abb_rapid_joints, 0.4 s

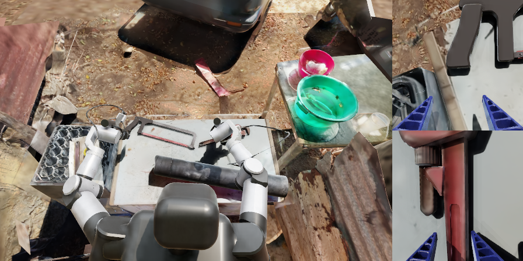R joints -74 -28 61 -41 -55 61 16, 578 -196 26, 36 -16 -92, -90 -33 -29, 40. L joints -47 54 -27 -65 53 61 97, 561 404 84, 51 4 -86, -27 -94 -20, 58. Camera 23 -49 1208, 45 1 -89, 3 -100 0
T_ROB_R: MoveAbsJ [-73.8,-28.0,61.2,-41.4,-55.3,61.4,16.1], vmax, fine, tool0;
T_ROB_R: g_MoveTo 39.6;
T_ROB_L: MoveAbsJ [-46.6,54.5,-27.1,-64.9,53.0,60.9,96.5], vmax, fine, tool0;
T_ROB_L: g_MoveTo 58.1;

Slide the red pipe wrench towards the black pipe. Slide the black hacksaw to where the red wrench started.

T_ROB_R: g_MoveTo 39.4;
T_ROB_L: MoveAbsJ [-47.5,51.0,-28.8,-60.1,49.8,55.0,98.5], vmax, fine, tool0;
T_ROB_L: g_MoveTo 58.8;
